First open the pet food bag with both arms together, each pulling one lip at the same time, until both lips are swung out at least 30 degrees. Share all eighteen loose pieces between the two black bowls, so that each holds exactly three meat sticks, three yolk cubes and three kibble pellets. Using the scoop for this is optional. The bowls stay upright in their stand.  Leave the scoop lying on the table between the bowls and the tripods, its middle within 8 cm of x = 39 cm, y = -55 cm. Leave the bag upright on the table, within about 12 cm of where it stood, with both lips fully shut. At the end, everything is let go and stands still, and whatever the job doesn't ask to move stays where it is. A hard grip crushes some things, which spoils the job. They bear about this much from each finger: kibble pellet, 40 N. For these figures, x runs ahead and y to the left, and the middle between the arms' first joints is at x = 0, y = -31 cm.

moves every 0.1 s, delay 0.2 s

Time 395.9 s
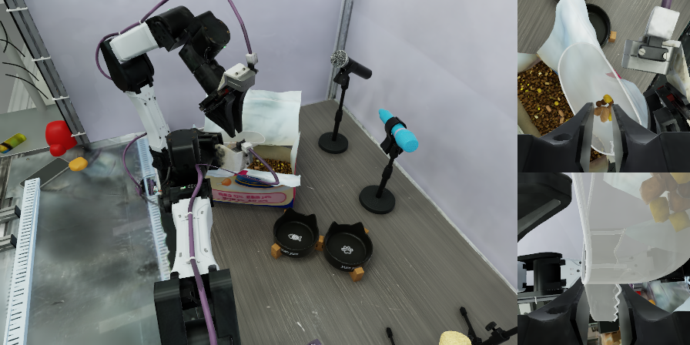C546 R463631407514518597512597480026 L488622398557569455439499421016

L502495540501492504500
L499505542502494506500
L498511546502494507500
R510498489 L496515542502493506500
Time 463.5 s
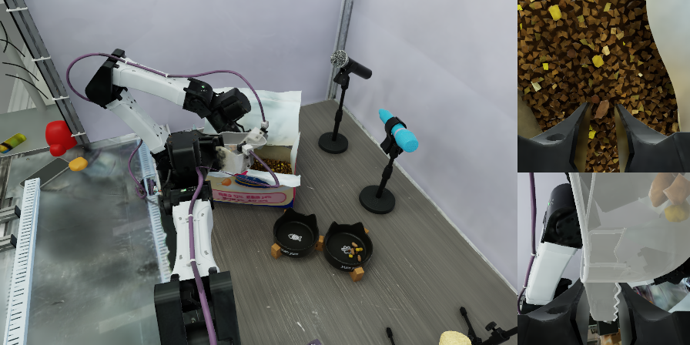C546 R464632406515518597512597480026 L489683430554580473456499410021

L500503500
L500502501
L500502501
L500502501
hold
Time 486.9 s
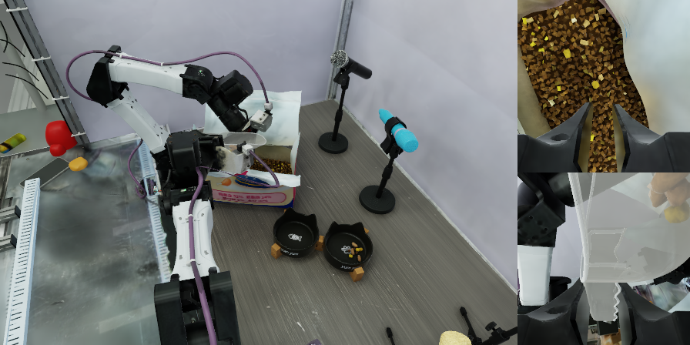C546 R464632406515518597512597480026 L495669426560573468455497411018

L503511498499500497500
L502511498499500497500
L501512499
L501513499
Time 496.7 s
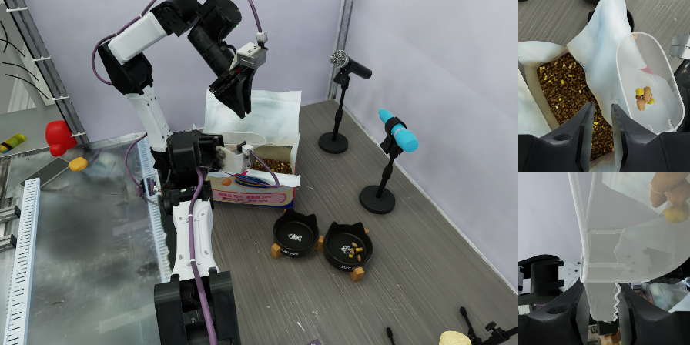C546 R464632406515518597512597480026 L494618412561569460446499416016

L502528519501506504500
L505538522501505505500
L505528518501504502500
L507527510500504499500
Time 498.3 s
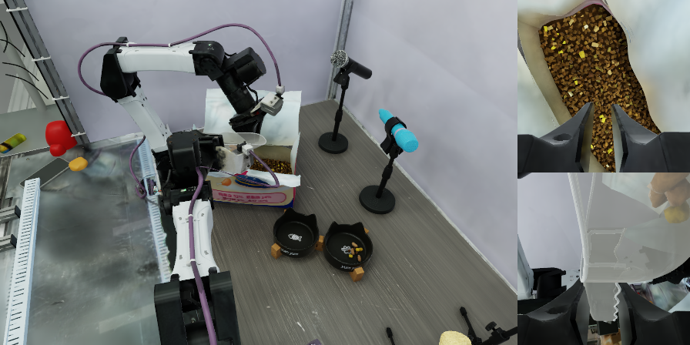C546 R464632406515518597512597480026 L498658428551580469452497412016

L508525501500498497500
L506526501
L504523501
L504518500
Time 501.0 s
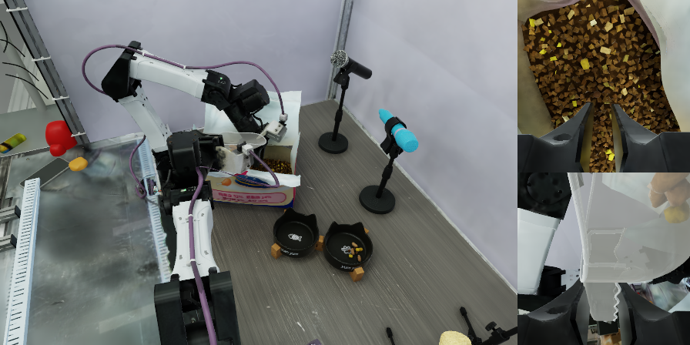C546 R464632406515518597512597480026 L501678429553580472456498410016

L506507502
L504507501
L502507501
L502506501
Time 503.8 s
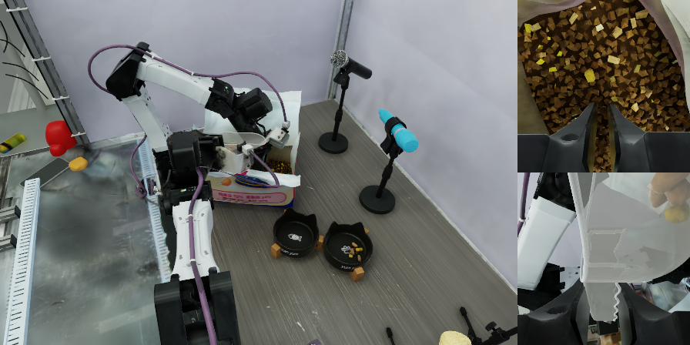C546 R464632406515518597512597480026 L504684430554579471455498411007

L498502500501500501495
L498502500501499501495
L498495501
L498489501
L498475500
L498461500
L501461500
L506466498499500497495
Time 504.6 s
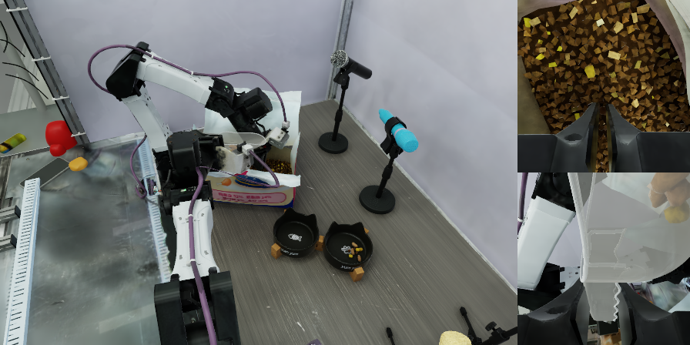C546 R464632406515518597512597480026 L502683431551581473456498410006

L504478498499500496495
L504482498498500496495
L508481497498500494495
L509480497498500494495
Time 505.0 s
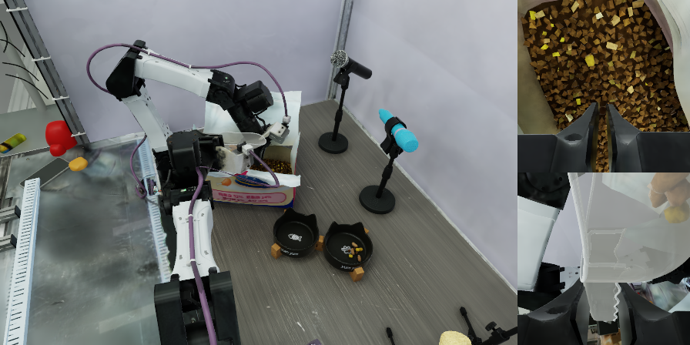C546 R464632406515518597512597480026 L501679431549583473456497410006

L510480497498501494495
L508483498499501494495
L504490498499501496495
L500497498
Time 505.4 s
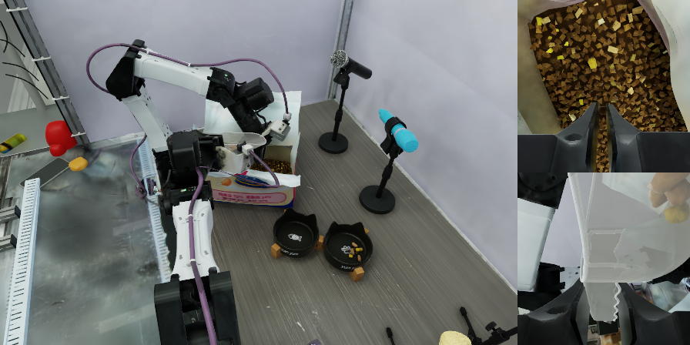C546 R464632406515518597512597480026 L503676431551582473456498410006

hold
L500502498
L501502499
L501502499
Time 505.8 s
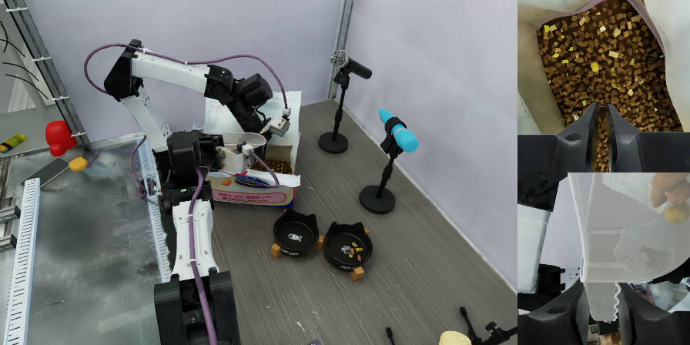C546 R464632406515518597512597480026 L503674431553580473456499410006

L501502499
L501502500
L501502500
L501502500
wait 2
L497477498499501499495
L493452496498503497495
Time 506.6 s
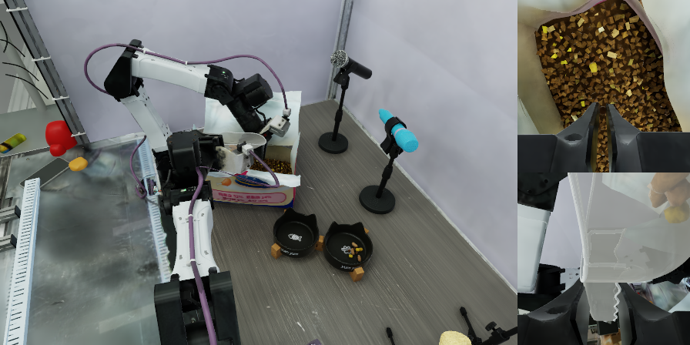C546 R464632406515518597512597480026 L503674430553580472456498410006

L489429495497505496495
L484419494497507496495
L476421494497508498495
L470427493498508501495
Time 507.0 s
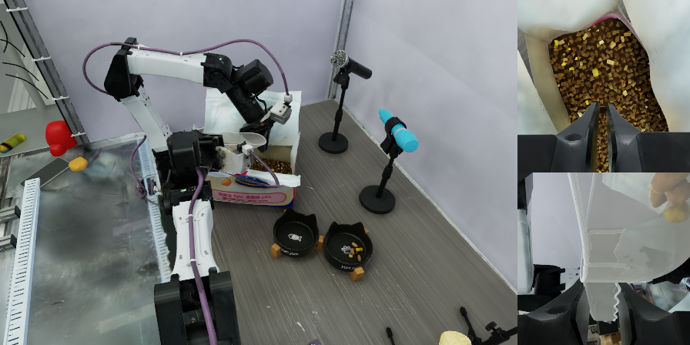C546 R464632406515518597512597480026 L505660429557576469454499411006

L468433488497509502495
L468439482497509503495
L466453467498508504495
L464462452498508505495
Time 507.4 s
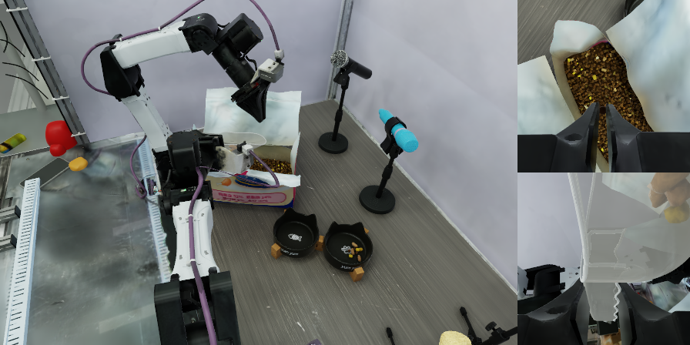C546 R464632406515518597512597480026 L503632427562569463448501415006

L466481448499505506495
L473493457500499506495
L481503465501495505495
L489504478501492504495
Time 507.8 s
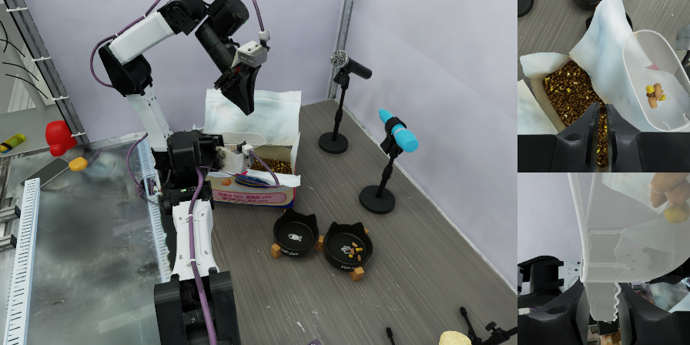C546 R464632406515518597512597480026 L494618410557567451435500424006

L495513484501492502495
L499520489501491500495
L500525489501493499495
L500520490499494497495
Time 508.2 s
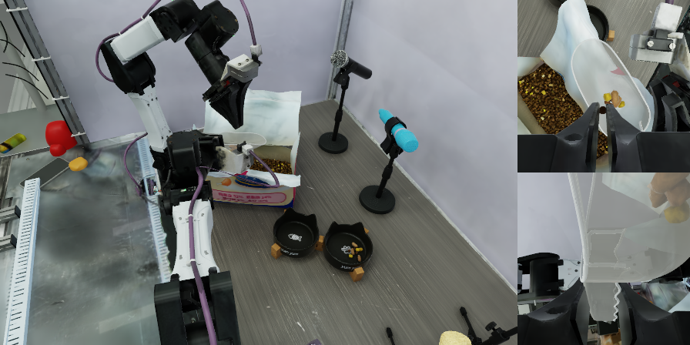C546 R464632406515518597512597480026 L489621400553570451434497425006

L503506495498494495495
L505500499498494495495
L505497501498495495495
L504499503499495496495
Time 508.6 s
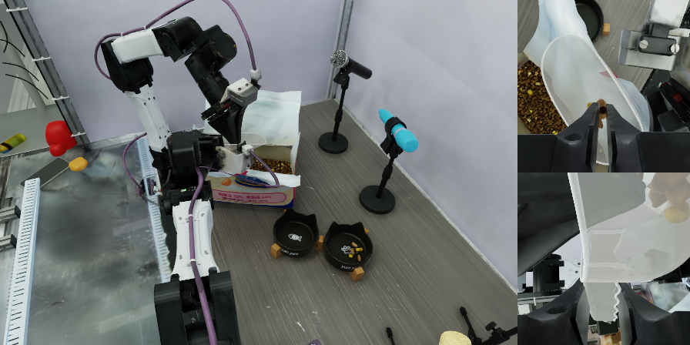C546 R464632406515518597512597480026 L488629396552571453435497424006

L502500504499496497495
L501498504500496498514
L501498503500497498512
L500487504500497498510
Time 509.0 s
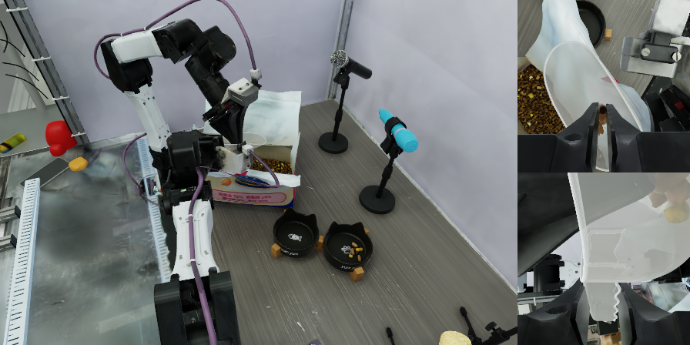C546 R464632406515518597512597480026 L489629395554570453436497423006

L500476504500497498500
L500476503500497498500
L499485503
L497501505502498502500
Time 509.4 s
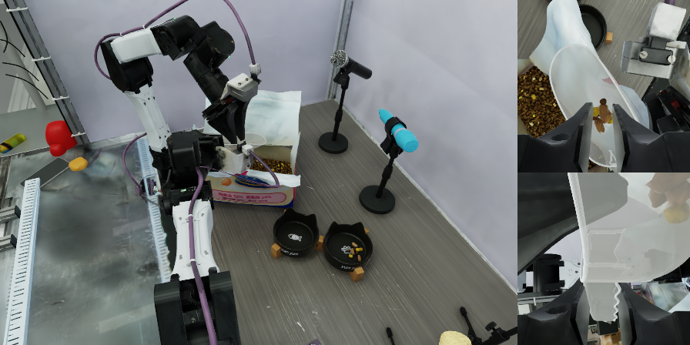C546 R464632406515518597512597480026 L489625395556568452437498422017

L497506505503498503500
L498504505502498502500
L498504504502498502500
L499503504502498502500
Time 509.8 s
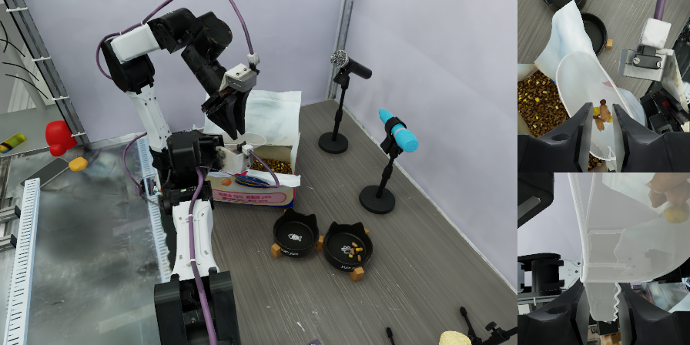C546 R464632406515518597512597480026 L489622395557567452437498422017

L499502503
hold
hold
L500496500
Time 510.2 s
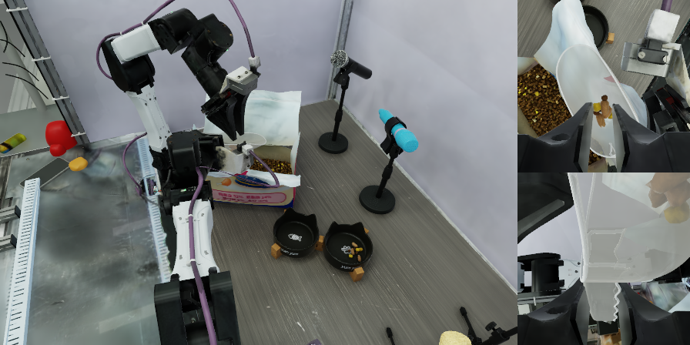C546 R464632406515518597512597480026 L489623396556569454438498421017

L500496499
L500497499
hold
hold
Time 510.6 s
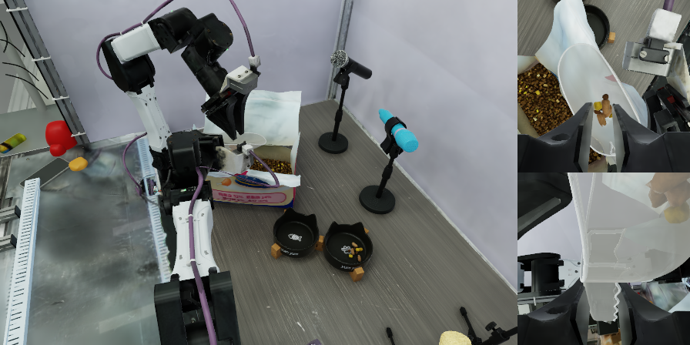C546 R464632406515518597512597480026 L489623397556569455439498421017

hold
L505495513500498500500
L509489527500497499500
L511486536500496499500
L512493542500496500500
L509502540501499501500
L508509541501500502500
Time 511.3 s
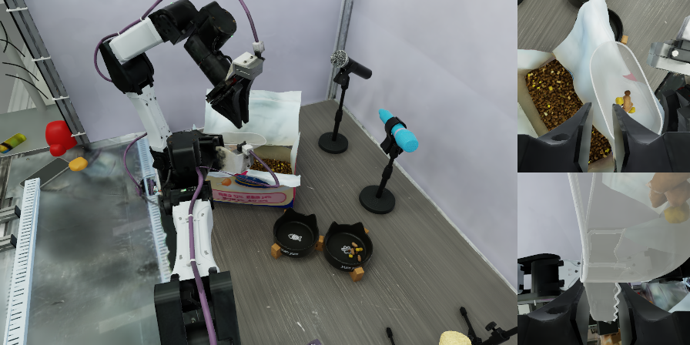C546 R464632406515518597512597480026 L492619404561567459445499416017

L504508530501502501500
L504518524500501501500
L504528520500500500500
L509535523499497500500
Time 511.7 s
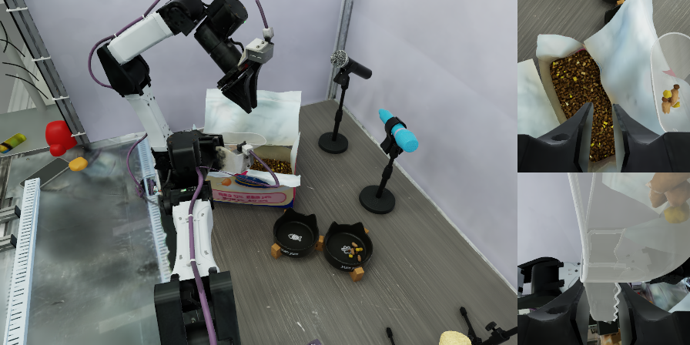C546 R464632406515518597512597480026 L497620418564568464452498412017

L511524519499497497500
L515523512499496494500
L516527507499495493500
L517537508499492494500
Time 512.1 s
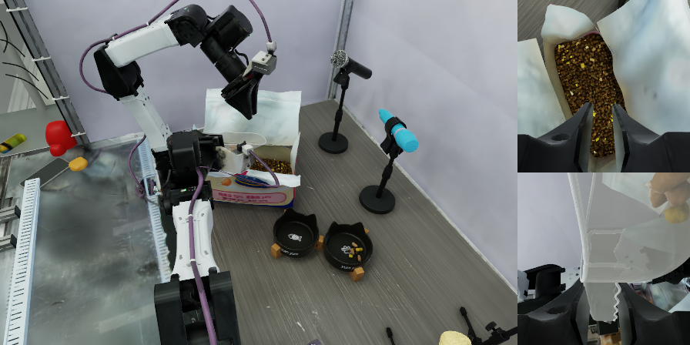C546 R464632406515518597512597480026 L497630425563571469458497409017

L516527508499492494500
L519527507499490494500
L519529507499489494500
L518538507499488494500
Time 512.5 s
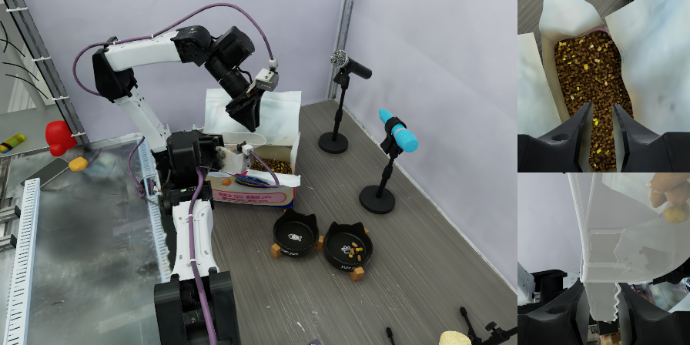C546 R464632406515518597512597480026 L499642426565571472463497407017

L515530506499490495500
L517529504499490494500
L518528503499489493500
L517536503499488494500
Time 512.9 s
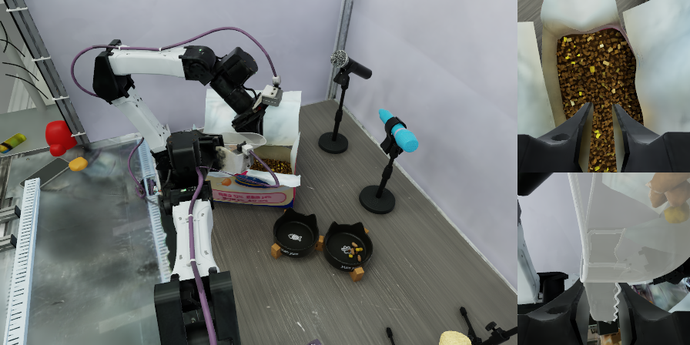C546 R464632406515518597512597480026 L502654428567571479472498404017

L514531504499490495500
L514524504499492494500
L513519503499493493500
L510521502499495495500
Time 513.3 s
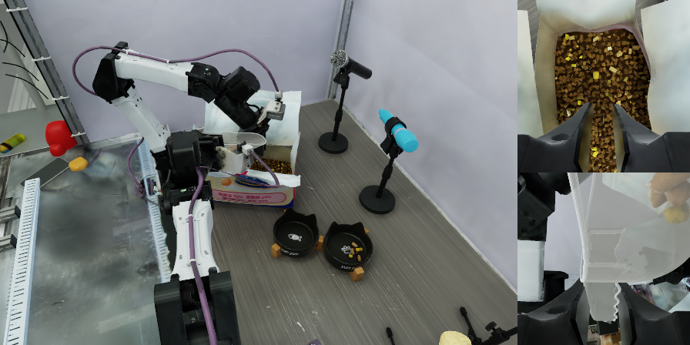C546 R464632406515518597512597480026 L504665429570570485481498402017

L508521501499496496500
L507516501499497496500
L507514501500497497500
L505514501500498498500
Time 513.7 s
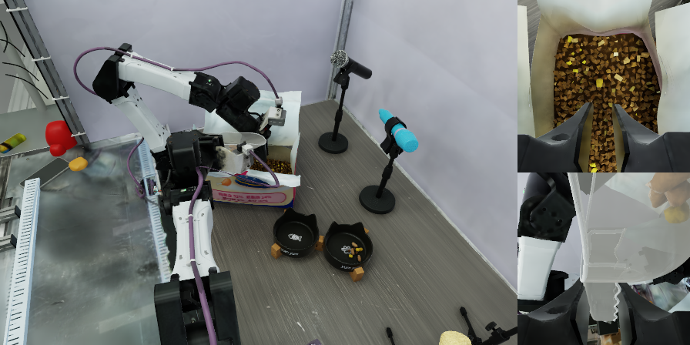C546 R464632406515518597512597480026 L506671429572568488485498401017

L504514501
L503515501
L502515501500498499500
L502513502
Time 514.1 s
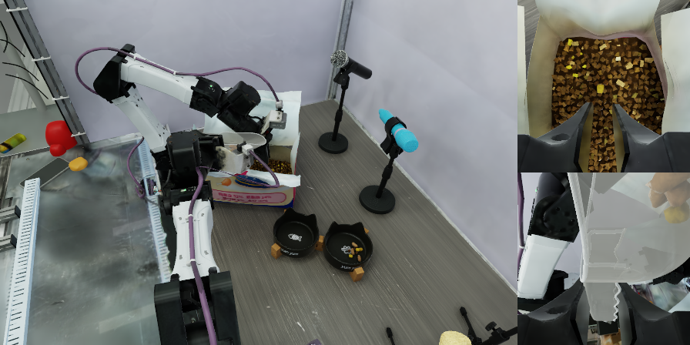C546 R464632406515518597512597480026 L507673429573567489487498401017

L501511502
L501508501
L501507501
L500507501
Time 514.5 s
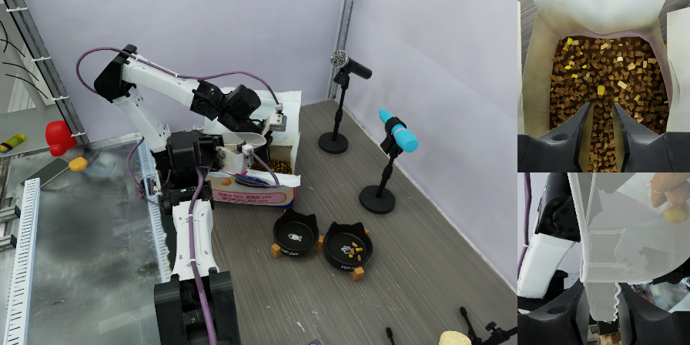C546 R464632406515518597512597480026 L508675430574567490488498401017

L499508501
L499507501
L500504501
hold
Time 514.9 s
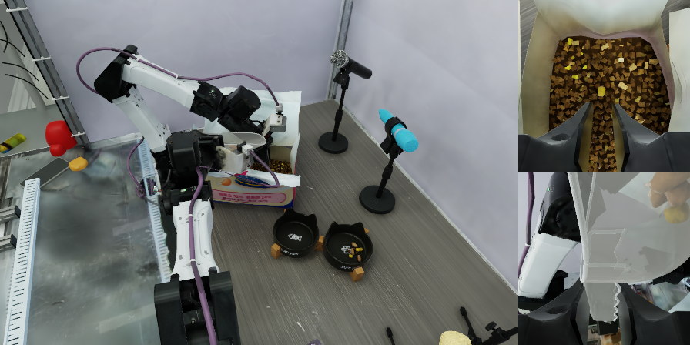C546 R464632406515518597512597480026 L508676430574566490488499401017

hold
hold
hold
hold
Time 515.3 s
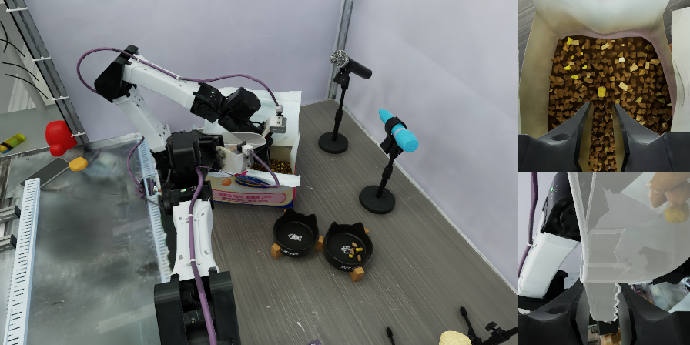C546 R464632406515518597512597480026 L508677430574566490488499401017

L507509500
L514517501
L513520501
L509516501
L506505500
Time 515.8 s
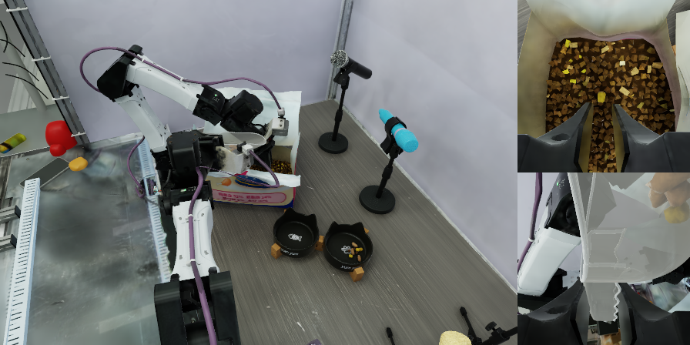C546 R464632406515518597512597480026 L510681429573567490488499401017

L505500500
L503500501
L502501501
hold
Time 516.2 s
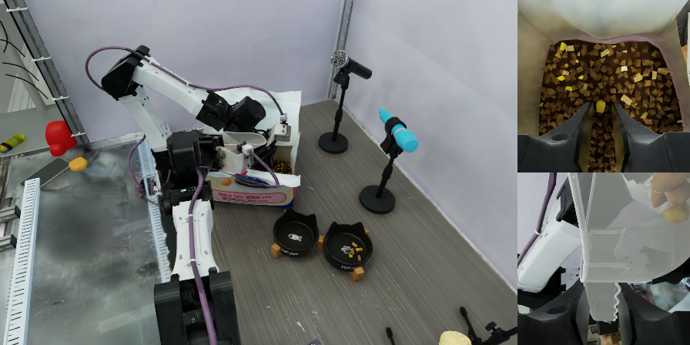C546 R464632406515518597512597480026 L511683429574567490488499401017

hold
L500502501
L499502501
L499502501500501501483
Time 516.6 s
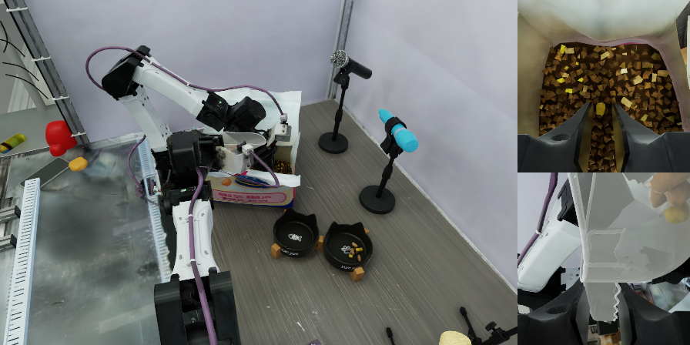C546 R464632406515518597512597480026 L512683429574566490488499401017

L499502501500500501483
L499502501500500501490
L498502500501500501494
L498496500501500501494
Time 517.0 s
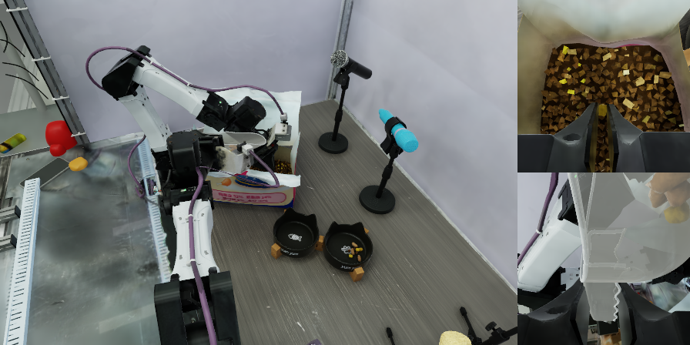C546 R464632406515518597512597480026 L512683430575566491489498401007

L498490500500500501494
L498476500
L498462500
L500463500
L501469500
L498483500
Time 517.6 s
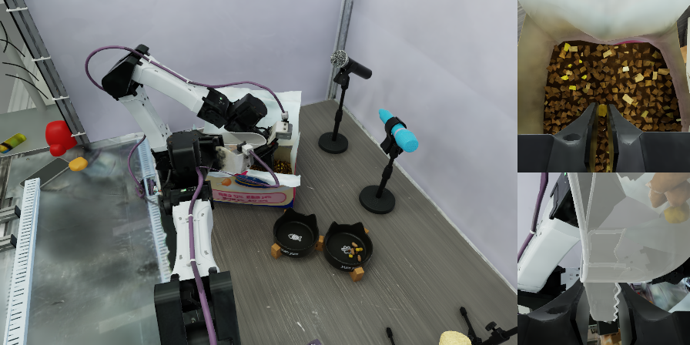C546 R464632406515518597512597480026 L512680430573568491489499401007

L498489500
L501488500
L503486499500500497494
L504487499500500496494
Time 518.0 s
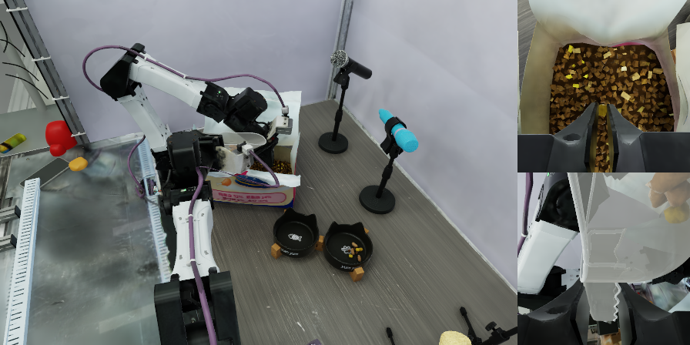C546 R464632406515518597512597480026 L511677430572569491489499401007

L503491499
L501497499
hold
hold
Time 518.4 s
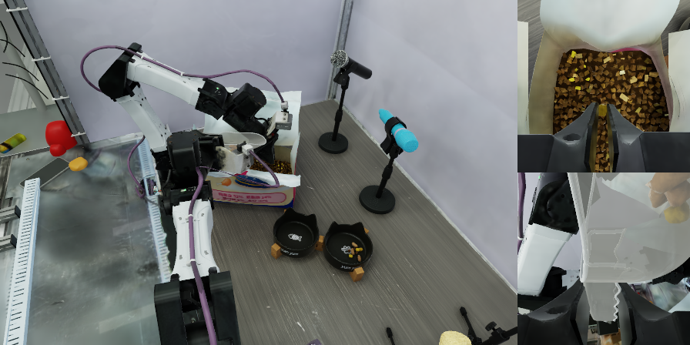C546 R464632406515518597512597480026 L511674430574566491489499401007

hold
L495480498500505500494
L490458497500510501494
L485439496500514501494
L479433494500516501494
L472441494501518505494
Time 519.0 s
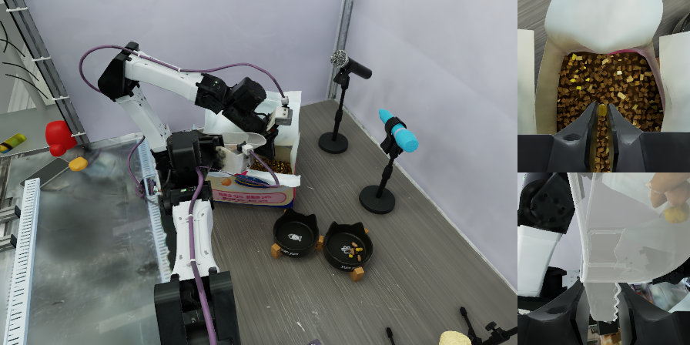C546 R464632406515518597512597480026 L512666429575565488485499401007

L468452492502519509494
L467455490502520510494
L468458488502520511494
L466463479502521512494
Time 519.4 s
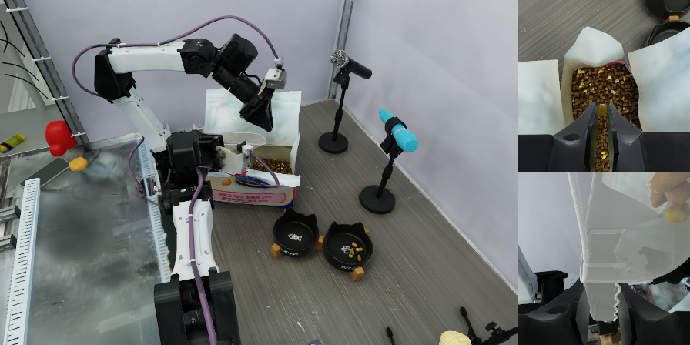C546 R464632406515518597512597480026 L508640428576560478472500404007

L465466472502522512494
L465480464502519512494
L466493457502516511494
L469503457502512511494
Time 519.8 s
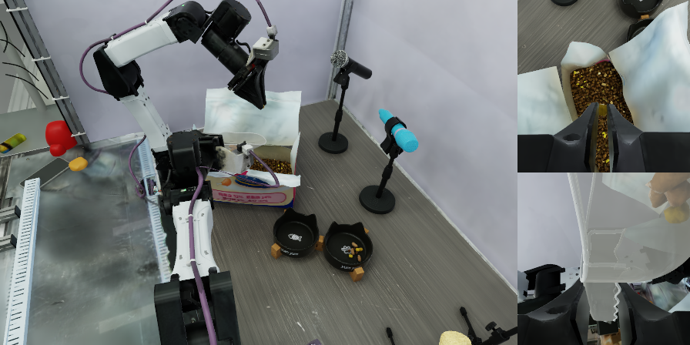C546 R464632406515518597512597480026 L502620424571562466456502410007

L476508460502508510494
L482508461501504508494
L485509461501502507494
L489520468501500505494
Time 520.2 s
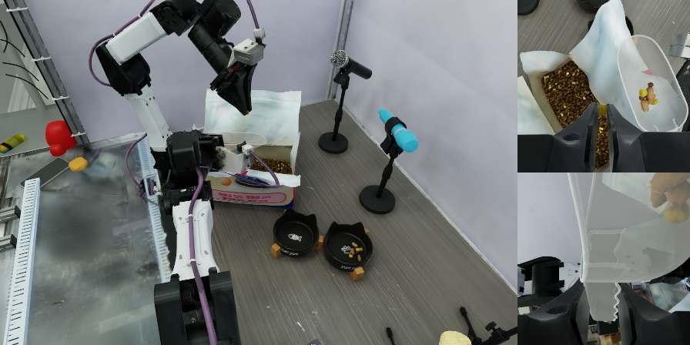C546 R464632406515518597512597480026 L493617409561565455440500420007

L494527477501498504494
L499533486501496503494
L501529489500496502494
L504516490498497499494
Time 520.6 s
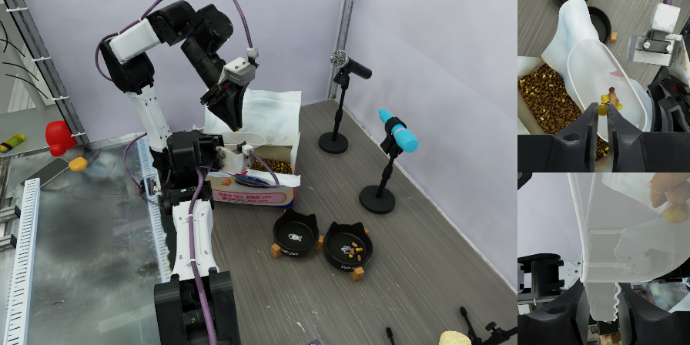C546 R464632406515518597512597480026 L488622399555569453436499423007

L505508493497497499494
L505506495498498499494
L503507496
L502508497
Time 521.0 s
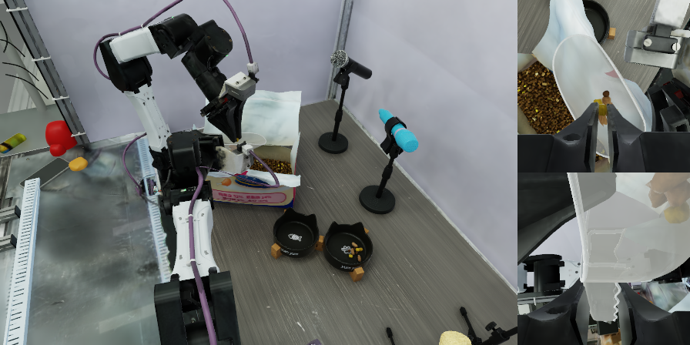C546 R464632406515518597512597480026 L488626397556569454437499422007

L502508497499498501514
L502507497499498501514
L502496497499498501513
L501485497
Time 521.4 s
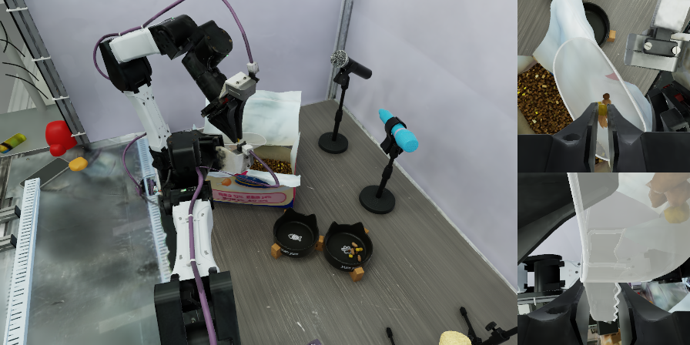C546 R464632406515518597512597480026 L488627397556569454437499422013

L501485497
L500490498
L497504500502500503500
L497508500503500504500
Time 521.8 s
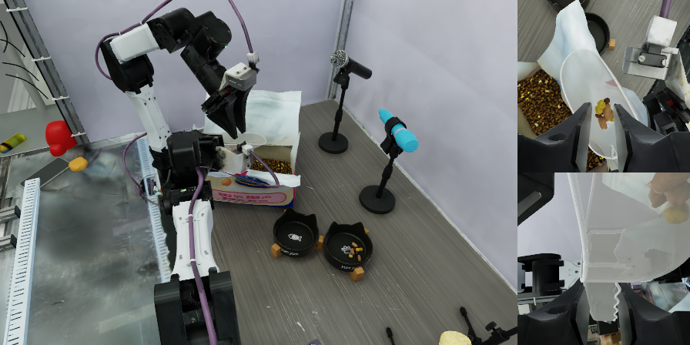C546 R464632406515518597512597480026 L490621396559566453438499421020

L498507500502500503500
L499507499502500503500
L500505499
L500504499
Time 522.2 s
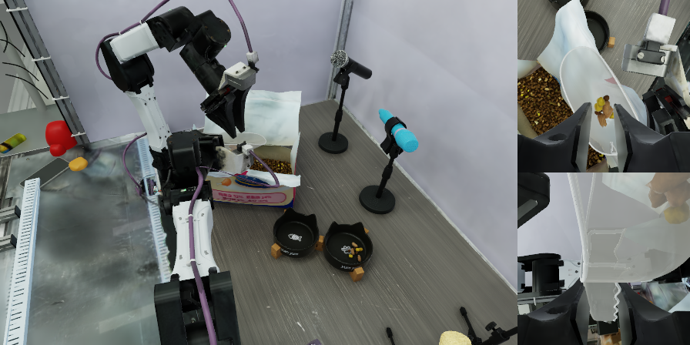C546 R464632406515518597512597480026 L489622396558567453438499422020

hold
hold
L500498500
L500498500
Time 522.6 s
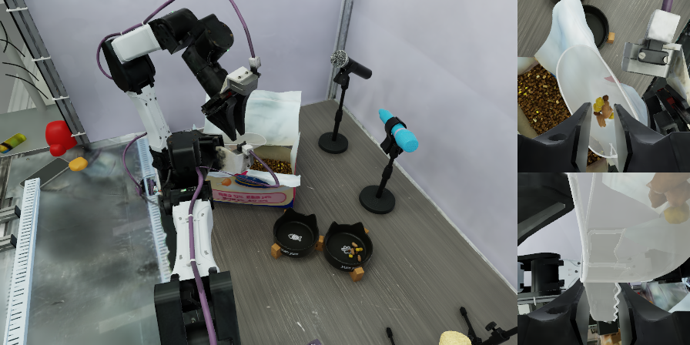C546 R464632406515518597512597480026 L489623396556569454438498422020

L500498500
L500498500
L500498500
L500498500
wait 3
L500491500500500500489
L500483500500500500489
R506499486 L500483500500500500483
R512497473 L500493501501500502491
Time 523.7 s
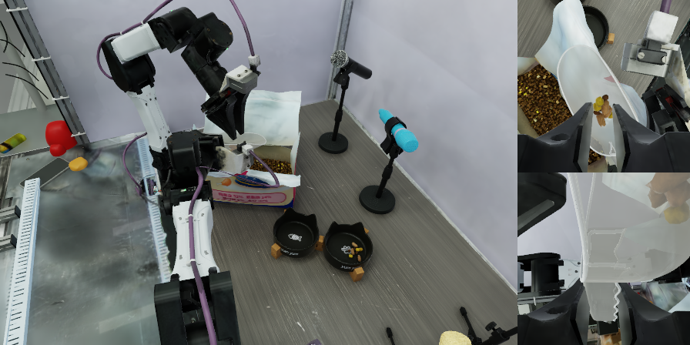C546 R464632406515518597512597480026 L489621396557568454438498421013

R517496461 L498503502503500504500
R522497456 L499505501503500504500
R524502457497498500490 L500504500502500503500
R523511461494497499490 L500504500502500502500
